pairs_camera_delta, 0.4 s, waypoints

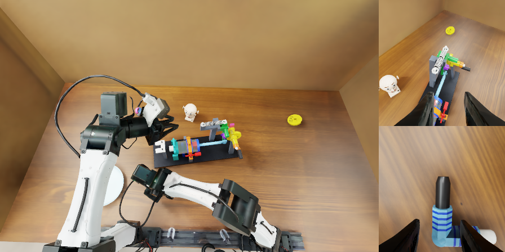R -139 267 831, -22 38 90, 53 -72 44, 41. L -54 -9 616, 83 -11 54, 44 72 -53, 31. Camera 895, 0 -49 -87

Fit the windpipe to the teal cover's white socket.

R: position x=-2 y=+4 z=+13 rotation rx=-0.4 ry=-0.3 rz=-0.5 grip=+1 | L: position x=+0 y=+0 z=+0 rotation rx=+0.6 ry=-0.2 rz=+0.0 grip=-1
